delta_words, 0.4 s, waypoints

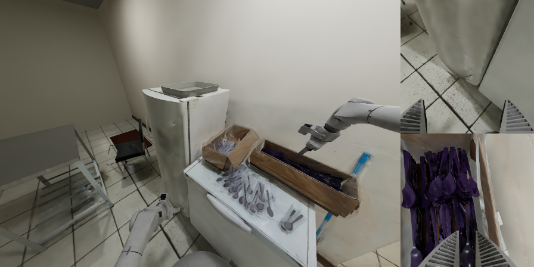R 645 486 549, 3 96 29, 83 -19 52, 22. L -200 840 387, 0 87 50, 100 0 0, 119. Base. Camera 663, 1 52 86, 100 -1 0

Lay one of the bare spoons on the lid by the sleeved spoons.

R left 1 down 53 away 12 tipaway 3 ccw 1 tipright 3 open 2 L right 0
